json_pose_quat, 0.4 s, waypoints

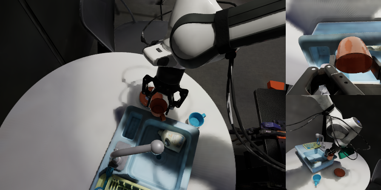R 624 -113 153, 16 48 -86, -95 31 0, 58. Camera 652 127 721, 4 -45 -89, -100 -10 0
{"arm": {"position": [0.624, -0.113, 0.153], "rotation": [0.214, -0.566, 0.781, 0.155], "gripper": 0.058}}

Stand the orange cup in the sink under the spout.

{"arm": {"position": [0.602, -0.008, 0.156], "rotation": [0.223, -0.434, 0.866, 0.112], "gripper": 0.018}}
